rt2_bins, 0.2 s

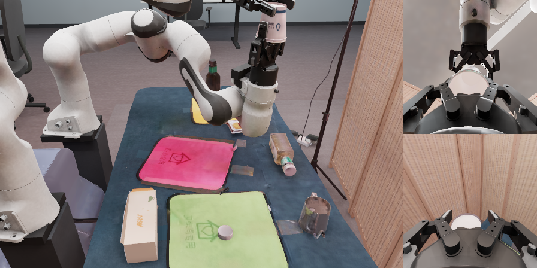R 674 -125 543, 69 -66 -29, -71 -71 -6, 80. L 663 -96 499, 4 -4 100, -71 -71 0, 67. Camera 447 -876 659, 4 85 -52, 100 -5 0

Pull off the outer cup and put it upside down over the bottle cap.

0 128 128 128 128 128 128 15 128 128 128 128 128 128 55
